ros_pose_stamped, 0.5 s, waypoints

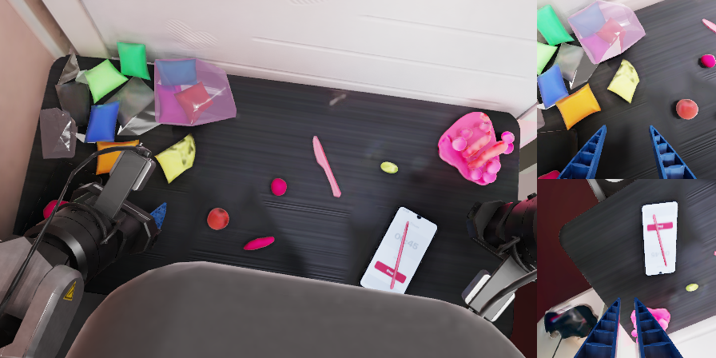R 270 -292 132, 2 4 -100, 44 90 4, 16. L 262 189 74, 53 -19 -83, -36 -93 -1, 53. Camera 140 -14 941, 20 3 -98, 16 -99 0
right_pose: {position: {x: 0.2700, y: -0.2920, z: 0.1320}, orientation: {x: 0.226, y: 0.974, z: 0.020, w: 0.005}}
right_gripper: {position: 0.0164}
left_pose: {position: {x: 0.2615, y: 0.1890, z: 0.0735}, orientation: {x: 0.939, y: -0.174, z: 0.291, w: 0.049}}
left_gripper: {position: 0.0525}

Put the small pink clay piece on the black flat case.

right_pose: {position: {x: 0.2700, y: -0.2918, z: 0.1319}, orientation: {x: 0.225, y: 0.974, z: 0.020, w: 0.005}}
right_gripper: {position: 0.0178}
left_pose: {position: {x: 0.3040, y: 0.0563, z: 0.0601}, orientation: {x: 0.842, y: -0.445, z: 0.244, w: 0.181}}
left_gripper: {position: 0.0532}
